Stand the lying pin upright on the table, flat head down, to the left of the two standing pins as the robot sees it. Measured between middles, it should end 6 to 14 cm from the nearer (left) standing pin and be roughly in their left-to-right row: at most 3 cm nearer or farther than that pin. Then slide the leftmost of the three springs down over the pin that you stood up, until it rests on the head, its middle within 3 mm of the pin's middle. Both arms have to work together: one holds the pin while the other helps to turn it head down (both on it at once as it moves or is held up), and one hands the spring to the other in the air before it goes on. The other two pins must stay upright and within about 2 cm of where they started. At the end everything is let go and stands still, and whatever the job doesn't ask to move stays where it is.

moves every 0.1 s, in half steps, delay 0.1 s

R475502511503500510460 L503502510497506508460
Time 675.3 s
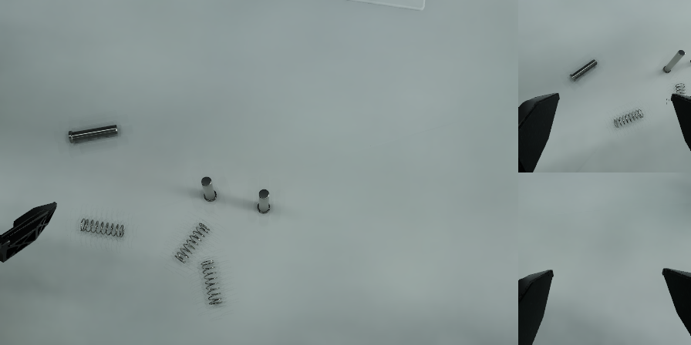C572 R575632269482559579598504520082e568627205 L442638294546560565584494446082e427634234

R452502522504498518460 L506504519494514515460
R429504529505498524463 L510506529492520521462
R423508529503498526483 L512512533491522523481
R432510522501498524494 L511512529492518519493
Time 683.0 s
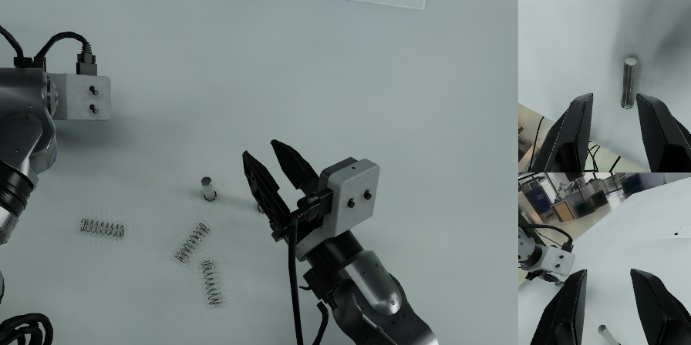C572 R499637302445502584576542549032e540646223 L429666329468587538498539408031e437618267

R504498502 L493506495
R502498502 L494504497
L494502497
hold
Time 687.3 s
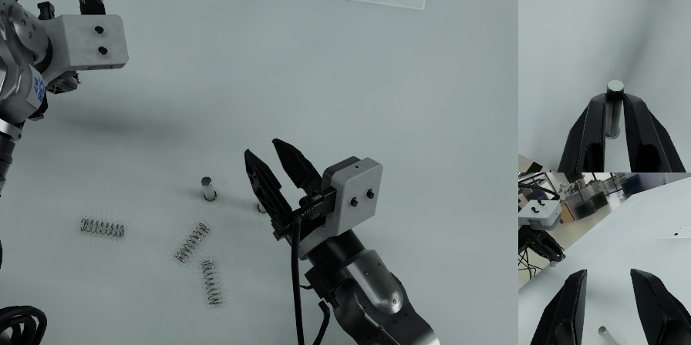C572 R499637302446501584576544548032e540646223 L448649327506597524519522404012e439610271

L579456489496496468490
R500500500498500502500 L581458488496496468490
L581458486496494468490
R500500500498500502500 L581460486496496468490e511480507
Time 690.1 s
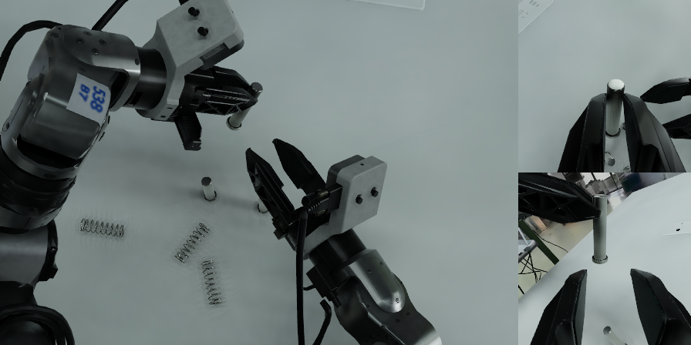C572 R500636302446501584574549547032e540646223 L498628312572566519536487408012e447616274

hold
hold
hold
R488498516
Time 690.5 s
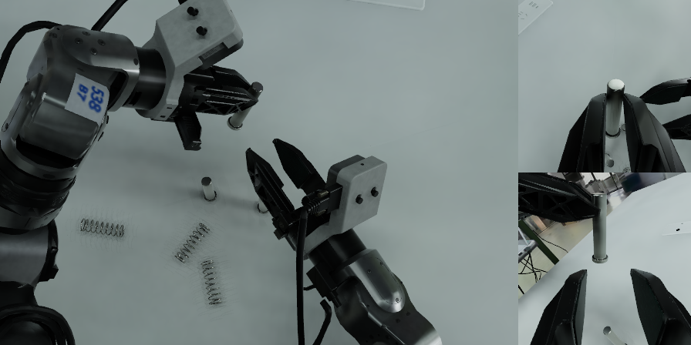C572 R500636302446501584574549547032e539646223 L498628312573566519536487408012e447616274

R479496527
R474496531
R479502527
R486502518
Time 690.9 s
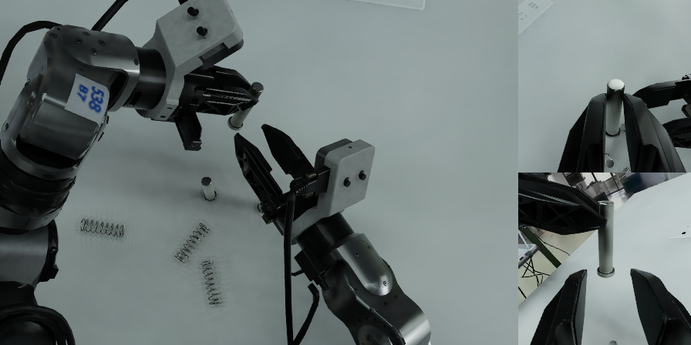C572 R496635306446501584573550547032e537646227 L498628312573566519536487408012e447616274

R488502516
R488502516
R488500516
R490502515
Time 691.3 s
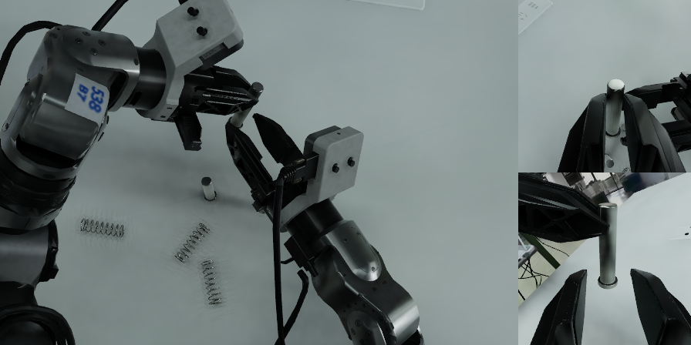C572 R495635309446501584573550546032e536645230 L498628312573566519536487408012e447616274

R488500516
R488500514
R491498509502500498468
R495498505502498498468
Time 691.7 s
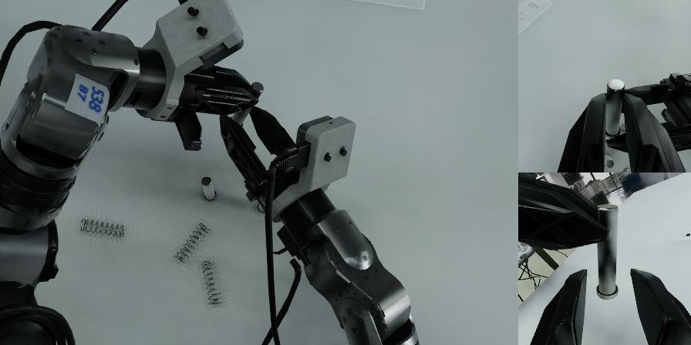C572 R493636311446502584573551546025e534645232 L498628312573566519536487408012e447616274

R496498502502498498482
R500502502500500498490
R500502502500500498490
R500502502500500498490
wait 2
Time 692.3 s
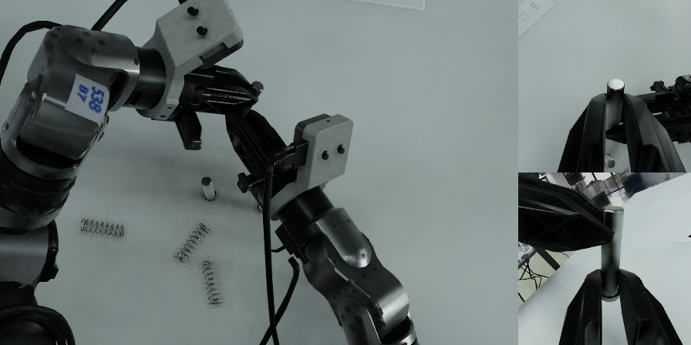C572 R493635311445501584573550547012e534644233 L498628312573566519536487408012e448616274

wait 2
L502500498498500500521
L502500498498500500521
L500500500500500500516
R498492498 L498500504
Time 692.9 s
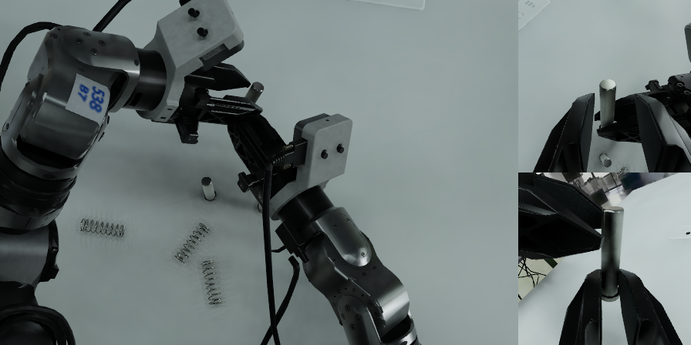C572 R493636312446503584574550546012e534644233 L499628311573566518535485408030e448616274

R498492498 L498500504
R498492498
R498494500
R498496500510500487490 L498500498503502506500
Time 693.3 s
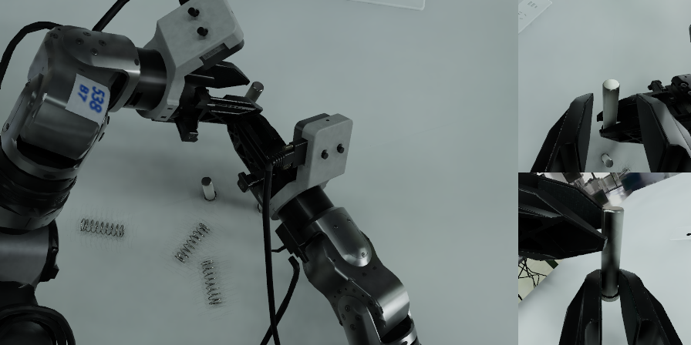C572 R493636312446502584573550546012e535644233 L499628311573566519536486408031e448615274

R500498500519500474490 L498500496503504512500
R498500498529500454490 L495504495507508521500
R496500498536498445490 L493508493507510525500
R496498498534498448490 L491512493507508523500
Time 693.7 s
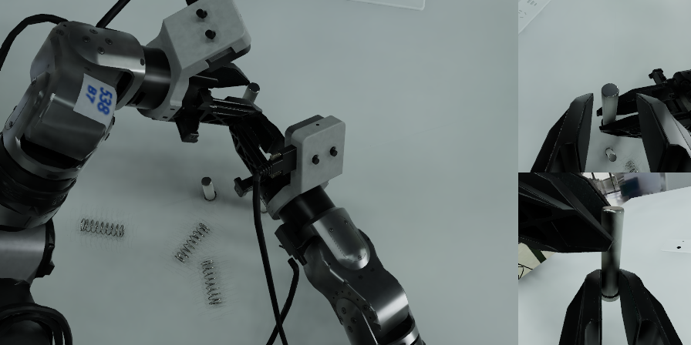C572 R493636312446502584582525552012e538644234 L498628310567572518533493406031e447613274

R498498498531500454490 L493512495507508521500
R498502500517500474490 L496508498503504512500
R500500502509502487490 L496504500503502506500
R502498502 L496502502
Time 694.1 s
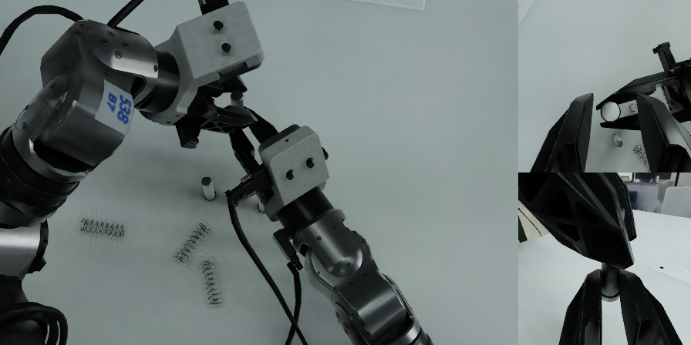C572 R493635312445502584584502555011e541643235 L497629310562577517529498404031e447611275

R504502502
R504500503 L496502502
R504502503 L496502502
R504502503 L498502502
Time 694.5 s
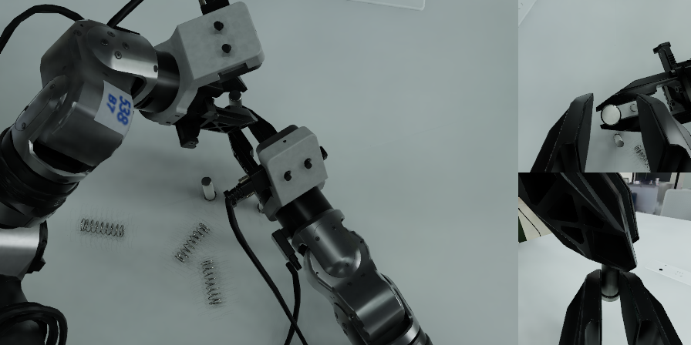C572 R492635312445502584584502555012e541643235 L497629310562577518529499404031e447611274

R504502502
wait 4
L498498500
L494496503
L494496503500500500469
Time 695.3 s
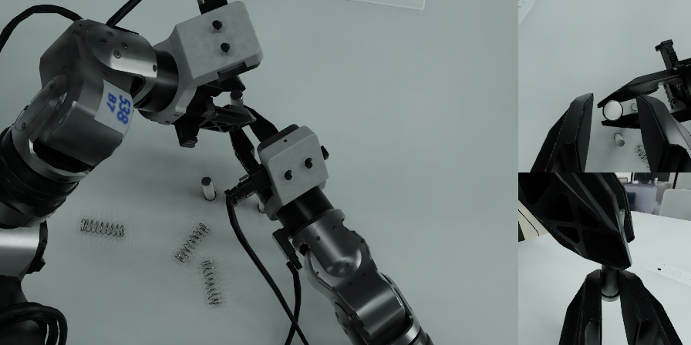C572 R493635312446502584584501554012e541643235 L497629310561577518530498405031e447611274

L498496502500500500469
L500496502502500500482
L502496500502500500488
L502496500502500500488
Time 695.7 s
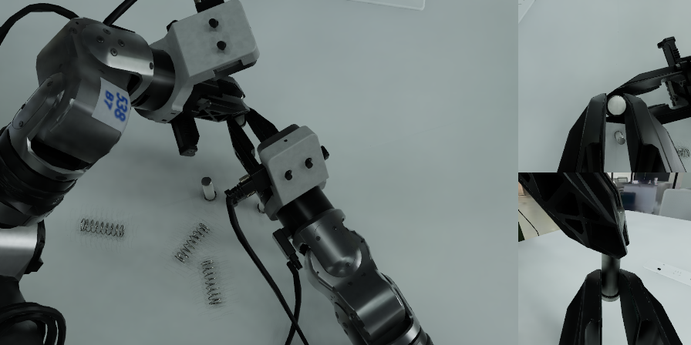C572 R493635312446502584584501554011e541643235 L496629310561577518530498405012e446611274

L502496500502500500488
L502496500
L502496500
L502496500
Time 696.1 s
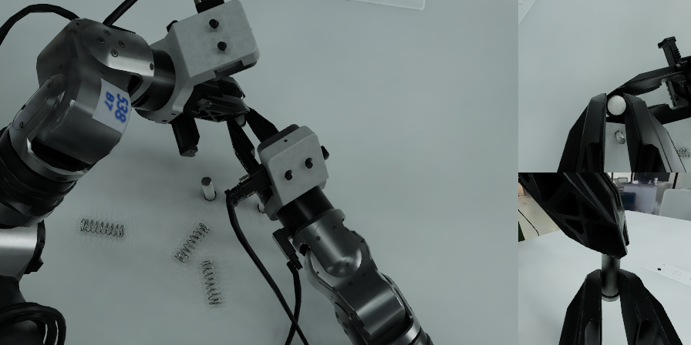C572 R493635312446502584584501554012e541643235 L496629310561577518530499405012e446611274

L500496500
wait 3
R500500500500500500523
R500500500500500500523
R500500500500498500518
hold
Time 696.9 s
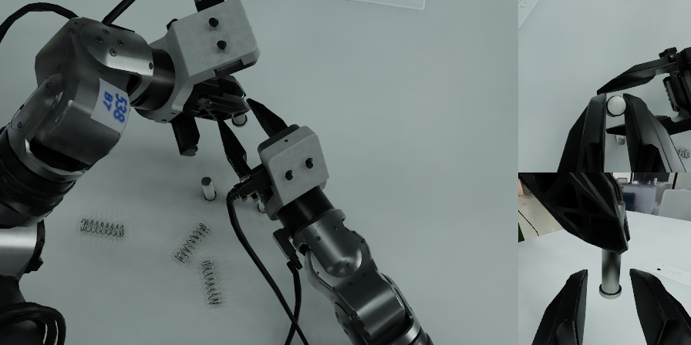C572 R493635312446502584584501554033e541643235 L496628310562577518530499405012e446610274

hold
hold
hold
L476508517498496500490
L452512534498490500490
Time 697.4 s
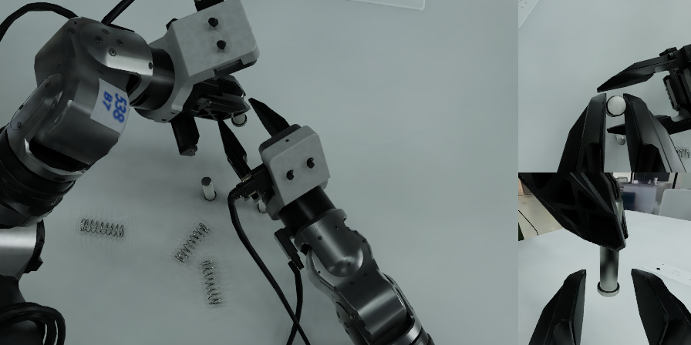C572 R493635312446502584584501554033e541643235 L496628310562577518530499405012e446610274

L455512532498490500490
L450522516498486500490
L440530503500480500490
L425534499502474500490
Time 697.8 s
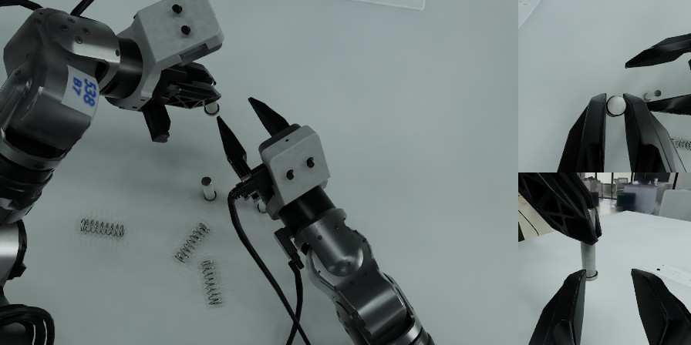C572 R493635312446502584584501554033e541643235 L487632314560577522537497407012e442611272

L453514498504482498490
L459520493502484498490
L454532487502482498490
L439548481500478500490
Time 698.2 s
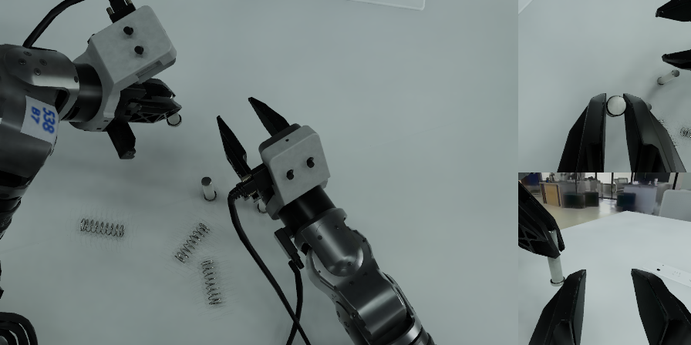C572 R493635312446502584584501554033e541643235 L477638313556578529548498412012e436616267

L458524489504484498490
L465528490506486497490
L464544488504484500490
L462558482502482500490
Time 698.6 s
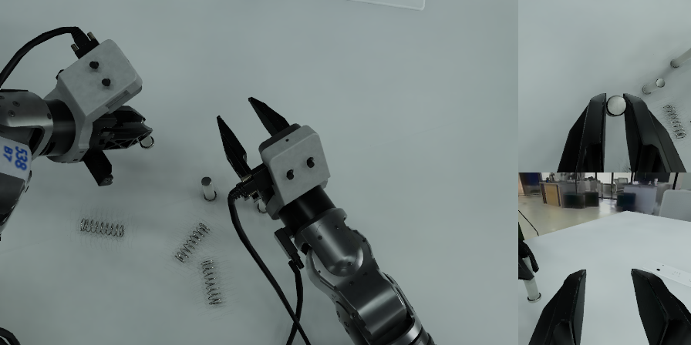C572 R493635312446502584584501554033e541643235 L468648310553578534558496419012e431623259

L473536491504486500490
L480532498506488499490
L486534500504488502490
L490540497502490502490
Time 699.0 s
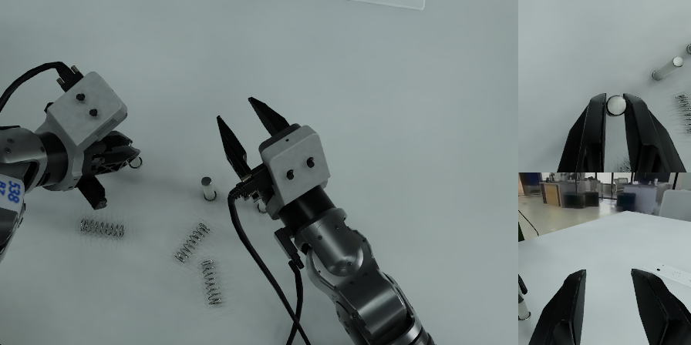C572 R493635312446502584584501554033e541643235 L465654308551577539564497423012e430629253

L490532499502492502490
L490528499502494502490
L490524497500494502490
L492522497
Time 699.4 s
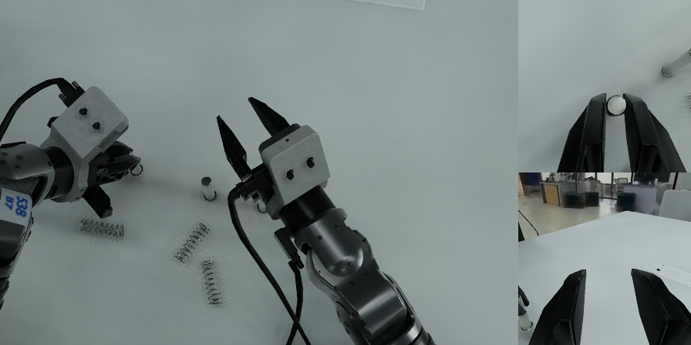C572 R493635312446502584584501554033e541643235 L464660308549577542567498426012e431632250

L494520497498496502490
L494520497498496502490
L493520495498496502490
L493520493
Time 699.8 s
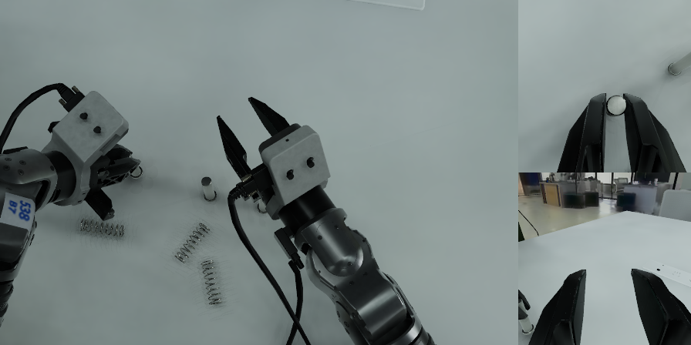C572 R493635312446502584584501554033e541643235 L463662308548577543569498428012e432634249

L495514495
L496510497
L496508497
L498506496
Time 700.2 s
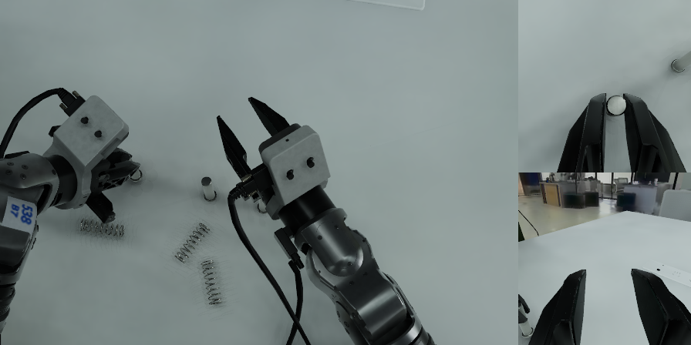C572 R493635312446502584584501554033e541643235 L463663308547577543569498428012e432634248

L498506496
L495506495
L497506494
L500502496
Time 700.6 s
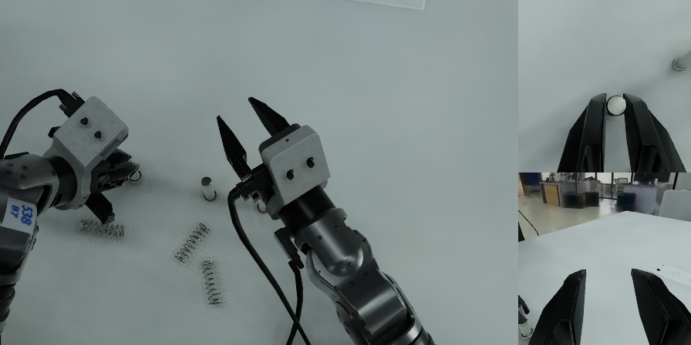C572 R493635312446502584584501554033e541643235 L463664307547577543570498428012e432634248

L500500500
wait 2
L500504500
L500508500
L500512500
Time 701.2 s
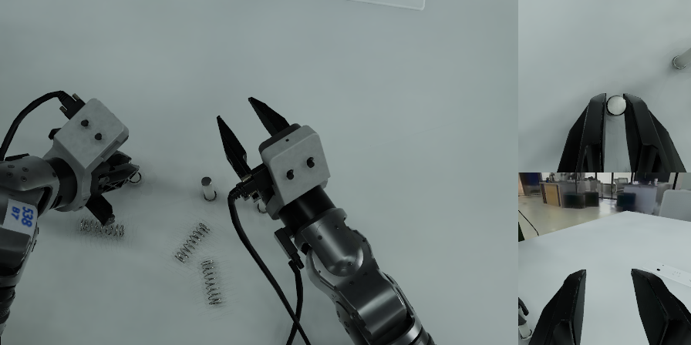C572 R493635312446502584584501554033e541643235 L463664307547577543569498428012e432635248

L500514500
L500514500
L500514500
L500514500
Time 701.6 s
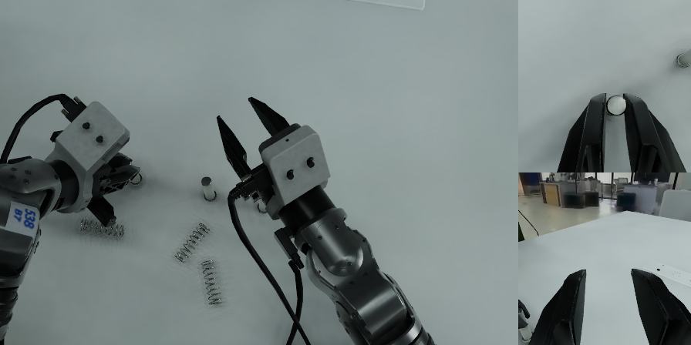C572 R493635312446502584584501554033e541643235 L463666308547577543570498428012e432635247

L502514498
L502514498
L502514498
L500510500
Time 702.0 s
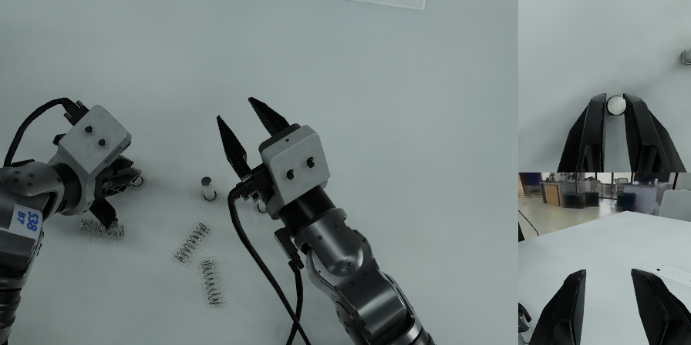C572 R493635312446502584584501554033e541643235 L463668308547577543570498428012e433636247

L500508498
L500500500500500500490
hold
hold
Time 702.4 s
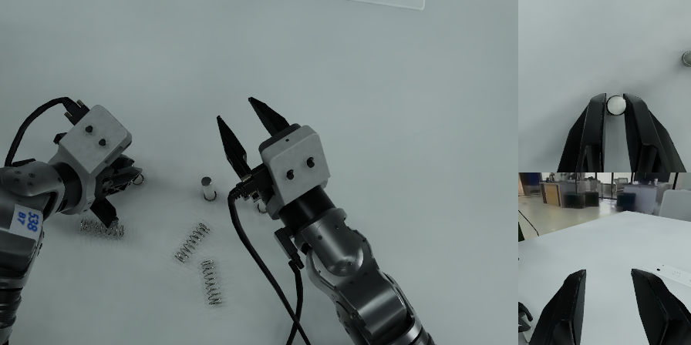C572 R493635312446502584584501554033e541643235 L463668308547577544569499428012e433636247

hold
L500500500500500500523
L500500500500500500523
L500500500500500500518
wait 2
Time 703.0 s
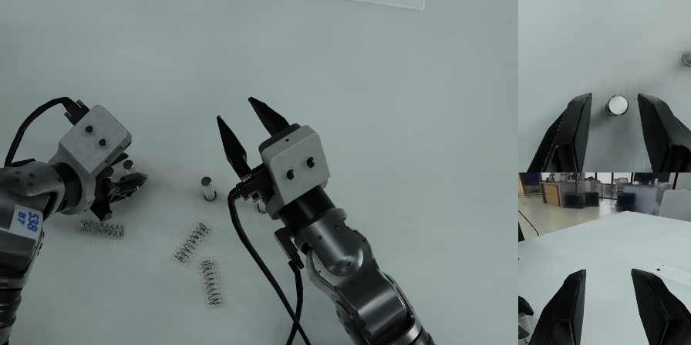C572 R493635312446502584584501554033e541643235 L463668308547577544570499428033e432636246

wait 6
R502502498505500491500 L488484487500506500500
R502502496512500482500 L477468477500510500500
R501500494519500470500 L470462471500524502500
R501498492524500465500 L477464473500536500500
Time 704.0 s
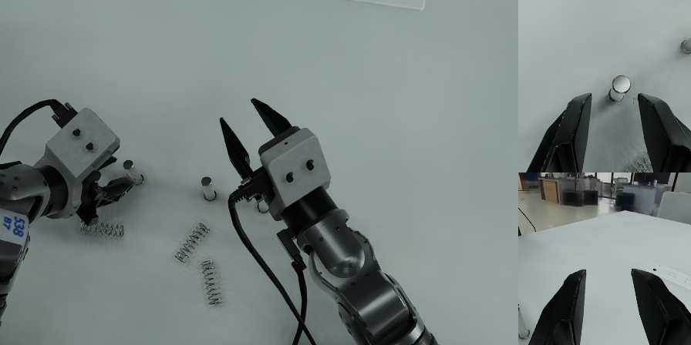C572 R494636312446502584584494554033e542642235 L459666306547578542567500426033e430634245

R501498492526500463500 L475472473500542502500
R503500492526500463500 L475478473498544500500
R503496492528500460500 L475486473500544500500
R503496490528500460500 L473490475500544500500
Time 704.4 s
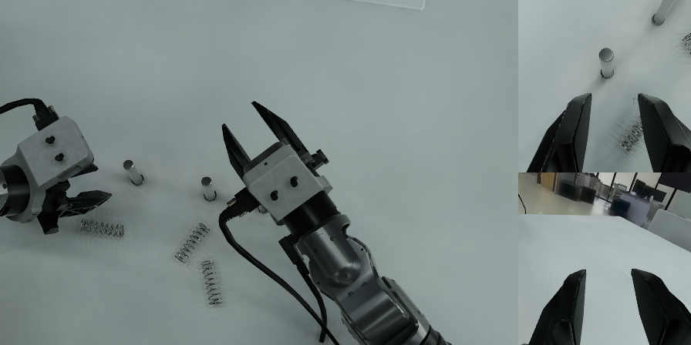C572 R495636310446503584578465552033e546641236 L454661300555579527544500410033e424627243

R503498492528500460500 L473498475500544502500
R503500492526500461500 L469502479498544504500
R505500493526502461500 L473510479498544504500
R505498491526502463500 L474514481498544504500
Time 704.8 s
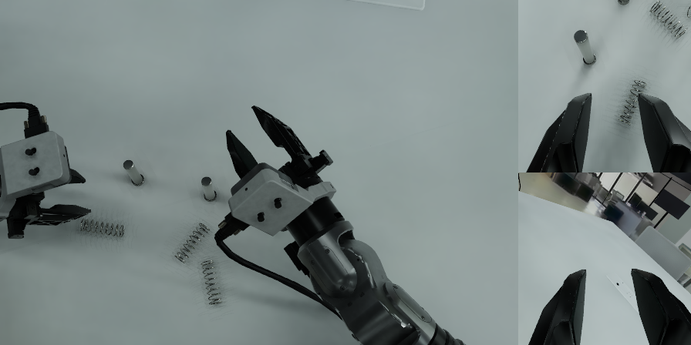C572 R495635309445503584568443546033e550639237 L451661296560579513522500402033e423624244

R507498493526502465500 L478520483498542504500
R507498495522502467500 L482520486498536504500e505486528
R506498497519502474500 L486522486497530504500e503484524
R506498497516502478500 L490518487496524502500
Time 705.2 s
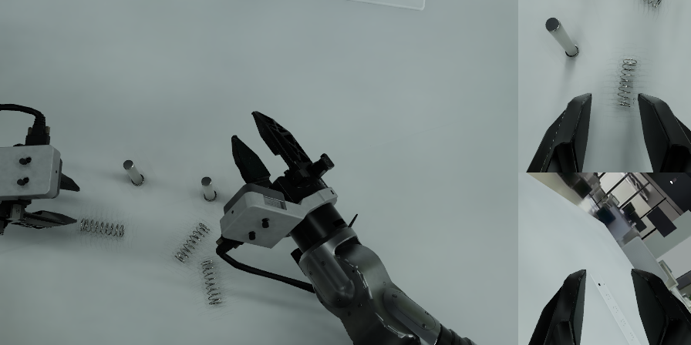C572 R496635308446503584554425538033e552637238 L447663294559581499497501400033e424623248

R506498497514502482500 L497516492498520498500
R506496499514502482500 L495514495498518500500
R506496499512502484500 L493516495498516502500
R508496501512502484500 L493516495498516502500e509492521
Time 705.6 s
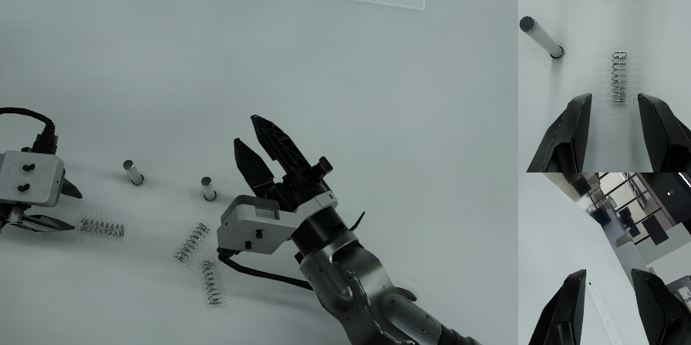C572 R496635307446503584546417532033e554636238 L447666293558581491484500401033e426622251

R506496501509502491500 L496510497498510502500e504488516
R506496501505502495500 L496504497
R504496502
R504496503
